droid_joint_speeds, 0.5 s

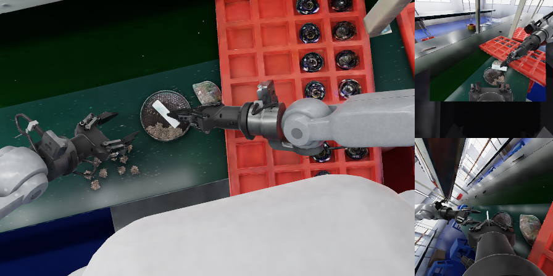R joints -11 30 -81 106 99 13 -13, 342 3 84, 34 85 -41, 47 -53 -71, 5. L joints 11 -22 68 -113 -54 12 0, 346 105 73, 35 -62 -70, -83 -55 8, 64. Camera 113 -25 1086, 16 -4 -99, -23 -97 0

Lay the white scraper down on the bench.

[0.29, -0.09, -0.08, -0.08, -0.56, -0.30, -0.20, 1.00, 0.24, -0.20, -0.25, -0.20, -0.61, 0.37, -0.92, 0.51]
